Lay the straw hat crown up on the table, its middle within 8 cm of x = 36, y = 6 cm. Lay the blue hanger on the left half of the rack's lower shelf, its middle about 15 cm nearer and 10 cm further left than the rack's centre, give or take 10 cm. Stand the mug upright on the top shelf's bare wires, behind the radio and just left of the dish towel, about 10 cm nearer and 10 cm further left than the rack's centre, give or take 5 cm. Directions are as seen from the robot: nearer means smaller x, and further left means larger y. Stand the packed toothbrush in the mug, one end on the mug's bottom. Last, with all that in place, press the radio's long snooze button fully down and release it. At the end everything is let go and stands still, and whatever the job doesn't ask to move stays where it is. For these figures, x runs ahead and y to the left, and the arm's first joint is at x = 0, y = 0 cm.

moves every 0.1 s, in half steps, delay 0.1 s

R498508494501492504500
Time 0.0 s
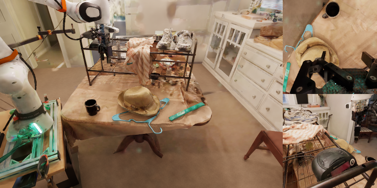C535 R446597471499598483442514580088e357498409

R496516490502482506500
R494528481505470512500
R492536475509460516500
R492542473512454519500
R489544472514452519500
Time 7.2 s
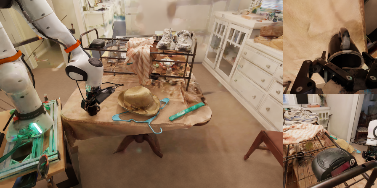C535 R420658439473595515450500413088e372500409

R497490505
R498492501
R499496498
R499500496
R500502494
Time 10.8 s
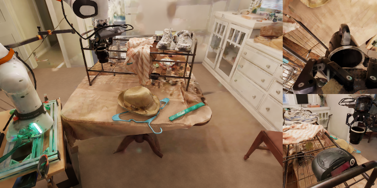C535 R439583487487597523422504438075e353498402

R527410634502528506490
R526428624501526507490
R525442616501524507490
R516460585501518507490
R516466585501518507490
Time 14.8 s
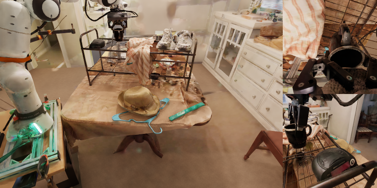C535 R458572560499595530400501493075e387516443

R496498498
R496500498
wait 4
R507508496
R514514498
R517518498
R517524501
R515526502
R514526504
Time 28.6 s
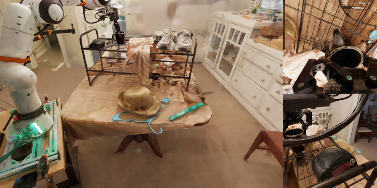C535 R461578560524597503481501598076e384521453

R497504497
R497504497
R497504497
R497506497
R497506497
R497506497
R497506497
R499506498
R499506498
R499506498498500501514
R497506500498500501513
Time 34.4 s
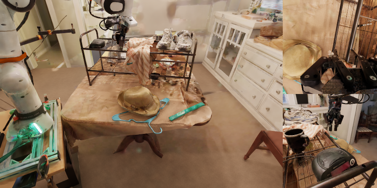C535 R468586503481596519502481598037e382505423

R495536427510504515500
R498538425511504512500
R498540425511504512500
R497536430512504511500
R497538430512504511500
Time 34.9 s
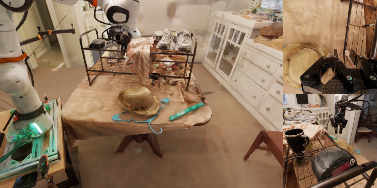C535 R470595490475594522507479597037e383505420

R500540428512504511500
R500538433511504509500
R503542434512504508500
R506546434512506508500
R505544439511506506500
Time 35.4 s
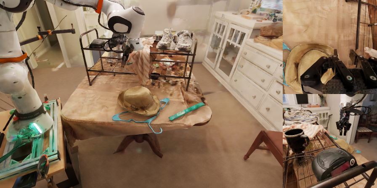C535 R472604475470591528513475596037e385505417

R508548437511506506500
R511552437511506506500
R511548443511506506500
R512552438512506505500
R514554437512506505500
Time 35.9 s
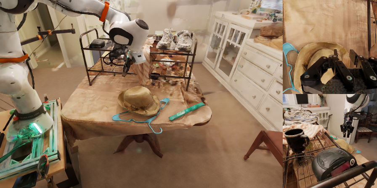C535 R474613462468589533519472594037e388506415

R512550441512506505500
R512552438512506505500
R514552437513508502500
R514550443513508502500
R514552440513508502500
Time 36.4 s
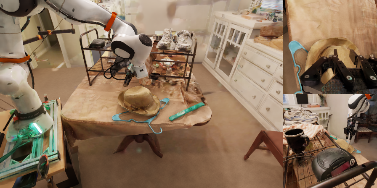C535 R477623450467586539524468592037e393508413

R515554439513508502500
R514550443511506501500
R517554440511508501500
R515554439513508499500
R516550443513508499500
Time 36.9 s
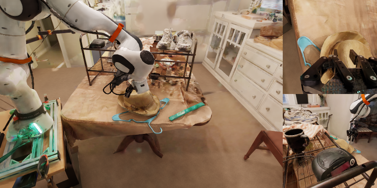C535 R479634437468583546530463588037e400512411

R516548446513508499500
R517542453511506498500
R519534462510506499500
R519526470509504498500
R520518480507502499500
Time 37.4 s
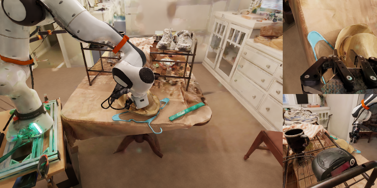C535 R480642427470581551535460585037e405515408

R518514484506502498500
R516510488506502498500
R515508487506502498500
R515508487506502498500
R514510485506502498500
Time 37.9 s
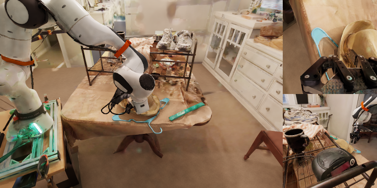C535 R481645424471580553536458583037e407518407

R514510485506502498500
R515508490506500498500
R513504494
R513500499
R511496501
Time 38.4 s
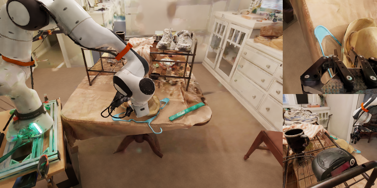C535 R482647422472579554537457583037e409519406

R510494502
R510494502
R507496502
R503498500
hold
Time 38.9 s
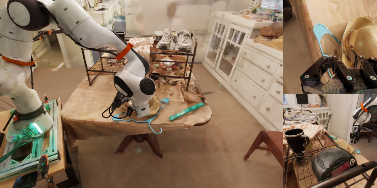C535 R483647422473579554536456582037e409519406

hold
R497496503
R497496503
R498496501
hold
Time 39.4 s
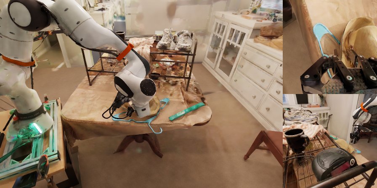C535 R483647422472579555536455582037e410520406

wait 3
R494512511500502500500
R487522522500504500500
R484534530
R481542533
R486538526
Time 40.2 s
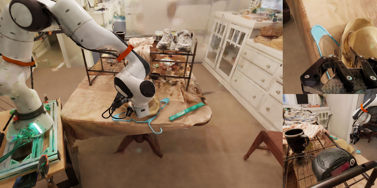C535 R482648424472577557538455581037e410520407

R490536522496502495500
R492532518496502495500
R495528515496502495500
R493528514495502494500
R493526514495502494500
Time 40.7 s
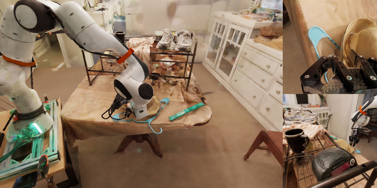C535 R480653428471577557538455581037e411521408

R493526514495502494500
R493526514496502495500
R494526511496502495500
R495522507496502495500
R497518505495502494500
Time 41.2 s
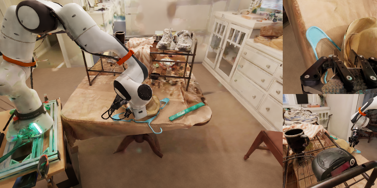C535 R479656430471577557539455580037e412522409

R498514504495502494500
R498510504495502494500
R498510504496500495500
R497510503496500495500
R497508503
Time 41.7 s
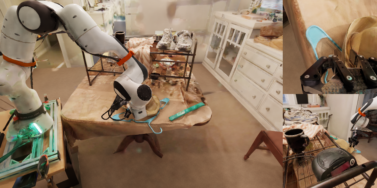C535 R479657430472578556538455581037e412522409

R496504501
hold
R497494500
R500492500
R500490500
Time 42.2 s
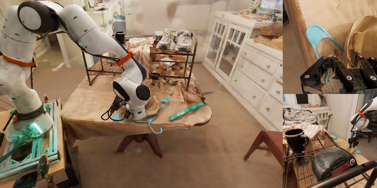C535 R479658430473579555538456581037e412522410

R500492500
R497494500
hold
hold
hold
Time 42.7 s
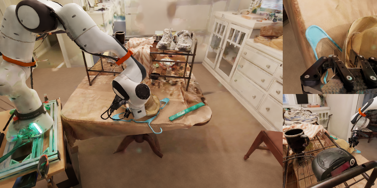C535 R479657430473579556538455581037e411521409

hold
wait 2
R502502499500500500462
R502502499500500500462
R502502499500500500465
R502502499500500500474
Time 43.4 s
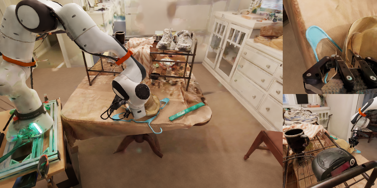C535 R479657430473579556538455581021e411521409

R502502499500500500483
R502502499500500500493
hold
hold
hold
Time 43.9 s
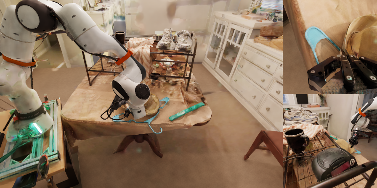C535 R479657430473579556538455581003e410520410

hold
R502480499493500501497
R502460499486500502497
R496422493476500503497
R491386487467500505497
R470390478477502504497
R451408474490502504497
R434436467500502503497
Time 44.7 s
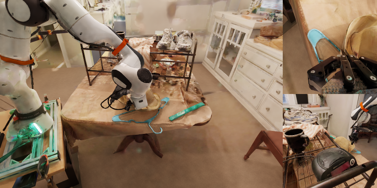C535 R480646428473585545538466586003e404515410

R431458464504500505497
R445472477504500505497
R451478484507498505498
R457480490508496503498
R458480492508496503498
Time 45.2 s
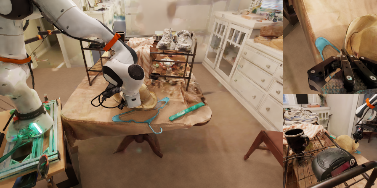C535 R472641423474584547540465585002e396510407

R461480492510496502498
R463478495510496502498
R465476496510498502498
R466476498510498502498
R470476499510498502498
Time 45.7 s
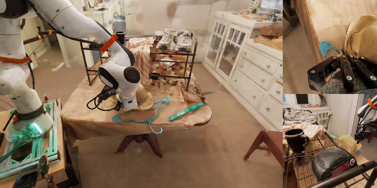C535 R468641421473583548539463585002e395509406

R476478503508498501498
R483478505508498501498
R487480506507500502498
R488480508507500502498
R490480506507500502498
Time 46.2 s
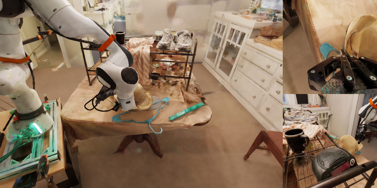C535 R466640421473583549538462584002e393508406

R491482505
R494486502
R496494501
hold
hold
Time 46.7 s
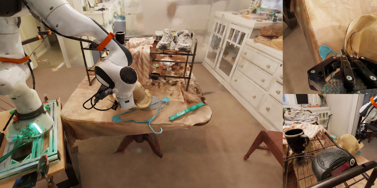C535 R465637421473581552539460583002e392507405

hold
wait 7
R474510501502490499498
R449516502503478497498
R420522503506470498498
R403524502507464499498
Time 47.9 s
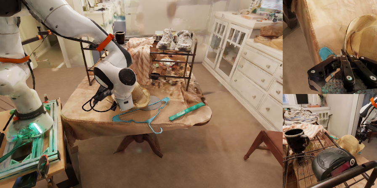C535 R462639422471580552534458584002e391507405

R411518501504468499498
R409516500504466499498
R406514500504464499498
R416512499504468499498
R414518499503466500498
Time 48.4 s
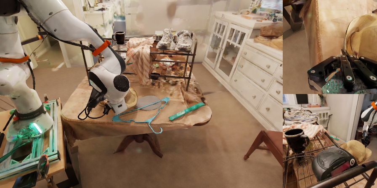C535 R447645422461577550517453587002e390506405

R412524497503466500498
R427520495501470502498
R435526496498474501498
R447530494497478500498
R455534494494480500498
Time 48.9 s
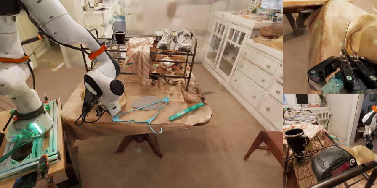C535 R432649423451574546503449586002e390506405

R466540492493482498498
R478542490493486498498
R485542489493488498498
R491540489493490498498
R494534490493492498498
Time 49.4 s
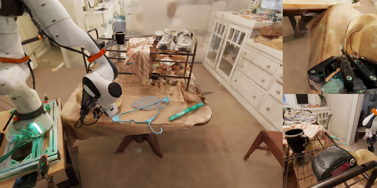C535 R427653423448574543499449586002e391507406

R498532491493492498498
R499532493493494498498
R502532493495494497498
R503528495495494497498
R503524495495496497498
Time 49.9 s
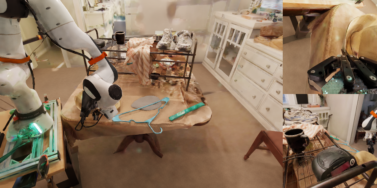C535 R426657422447574542497449586002e394508407

R506520495495496497536
R507516496495496497536
R507514496495496497534
R507514496495498497525
R507514496495498497516
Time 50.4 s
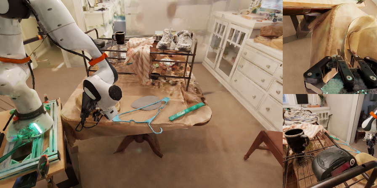C535 R426658422447574541497450586026e395509407

R503512497496498498508
R500508497
R500504497
hold
hold
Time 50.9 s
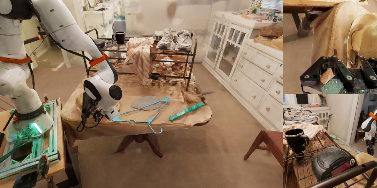C535 R427660422448576539495451587038e396509408

R500498497
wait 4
R513482491
R524466482
R553442475500508503500
R573420471502516506500
R584416471504522507494
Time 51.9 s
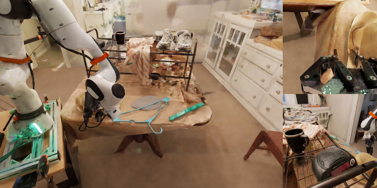C535 R433656419448577538496453588038e396509407

R588422473504524507494
R582434478502524509494
R582450481504526510500
R585466484503530513500
R580480488506528513500
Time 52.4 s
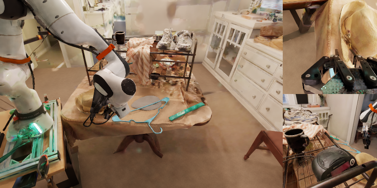C535 R448646414453577544509454589032e397510404

R584494487506530513500
R590502487506532513500
R581504490506528513500
R584508487508528512500
R589512486509530513500
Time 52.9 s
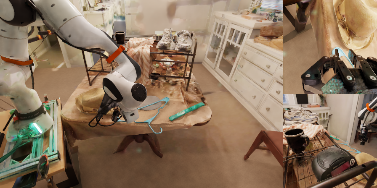C535 R464645410458575551527456586032e405516403

R582512487508528512500
R585516484508528512500
R589520483508530512500
R580516488508528512500
R586520486509528513500
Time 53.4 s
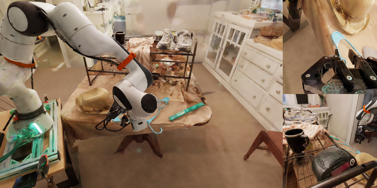C535 R477649406464574557542458580032e414524400

R590522485509530513500
R583518488509526511500
R587522487509528511500
R592522486511528512500
R584518490512526511500
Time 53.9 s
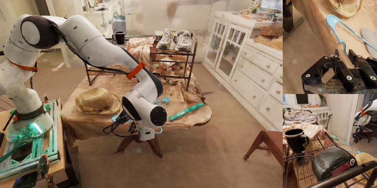C535 R492655401471572563559462571032e422535396

R587520487512526511500
R589522486512528511500
R586518489512526511500
R579516490512524511500
R571512493511520509500
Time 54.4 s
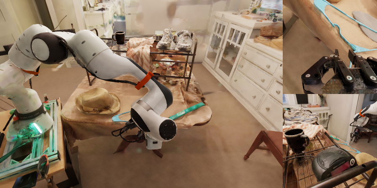C535 R505660396478569568572464560032e428547391

R563508496512516508500
R555504499511514506500
R545500500511512506500
R540498503511510504500
R535494504511508504500
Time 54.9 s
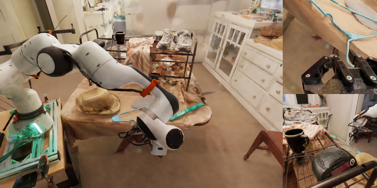C535 R512663394481568571578467553032e431556388

R532492504511508504500
R531492505511508504500
R531492505510508502500
R527492506510506502500
R521490506511504501500
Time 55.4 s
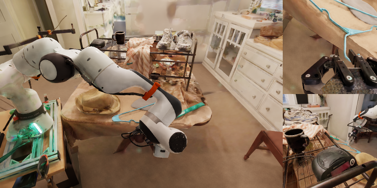C535 R516665393482568572580468550032e432561386

R515488508511504501500
R514486509511504501500
R511484509511502501500
R509484511510502499500
R509488508507502499500
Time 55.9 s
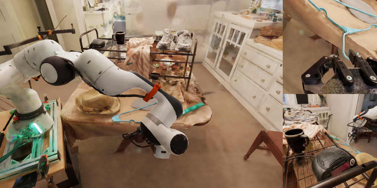C535 R518664394483566573581467548032e432563385

R507494505
R503498503
hold
hold
hold
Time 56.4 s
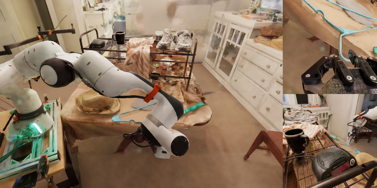C535 R518663394484564575581466547032e432564385

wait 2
R498508513
R494520527500502500500
R492528536
R489536539
R494534529
R496532525496504498500
R496528520495502497500
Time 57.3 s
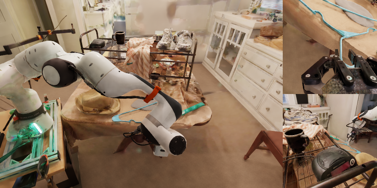C535 R517666400483562576582466546032e432564386

R496524517495502497500
R496524517495502497500
R496524517495502497500
R496524514495502497500
R496524514493502495500
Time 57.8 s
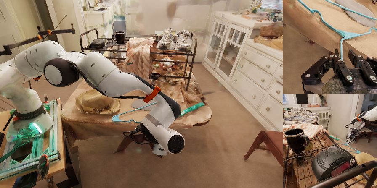C535 R517669403483562576582467546032e433564388

R496524514495502494500
R496520511495502494500
R495514507496500495500
R496510501496500495500
R497510500495500494500
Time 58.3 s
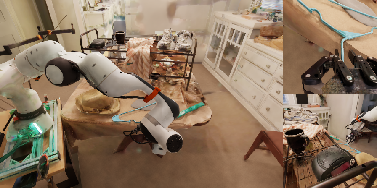C535 R517671405483562576583467545032e433564389

R497510500495500494500
R497510500495500494500
R496506501
R496500501
R496494501
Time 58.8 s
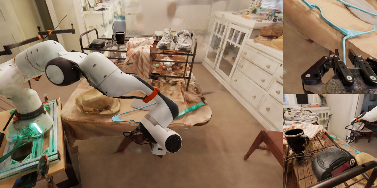C535 R517673405484564575582466546032e433564389

R496490498
R497492497
R497496497
hold
R499504498
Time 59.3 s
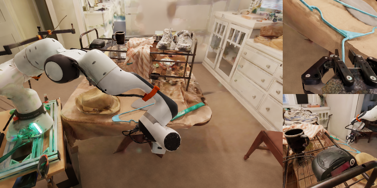C535 R516671405485564575582465546032e433562390

R500504500
R502504499
R503504500
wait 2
R503502500500500500468
R503504500500500500468
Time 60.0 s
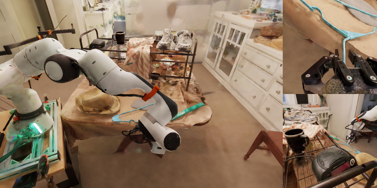C535 R516672405485564575582466546031e433562390

R503504500500500500470
R503504500500500500479
R502502499500500500489
R502502499500500500493
R502502499500500500493
